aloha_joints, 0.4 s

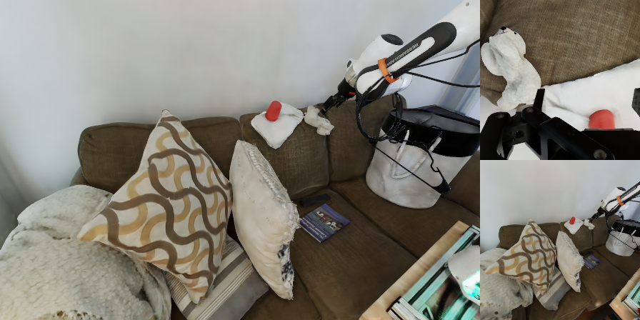R joints -13 13 3 -126 -9 170 -9, 667 -111 520, 49 -10 -86, -8 98 -16, 88. Camera 63 743 873, 69 -47 -55, -52 -85 7
[-0.232, 0.222, 0.055, -2.205, -0.159, 2.966, -0.164, 1.00]

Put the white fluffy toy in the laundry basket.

[-0.392, 0.507, 0.152, -1.945, -0.120, 3.084, -0.349, 1.00]
